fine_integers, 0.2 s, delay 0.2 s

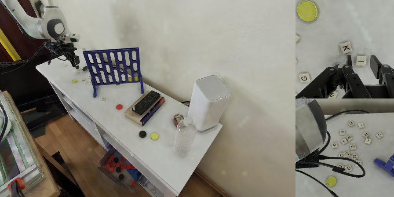R 456 376 38, 0 1 -100, -11 99 1, 37. Camera 182 -579 569, 50 51 -70, 70 -71 -3
45552,37580,3817,1666,-31335,-147,3666

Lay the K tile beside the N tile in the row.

44524,35210,2722,6338,-30756,72,3614
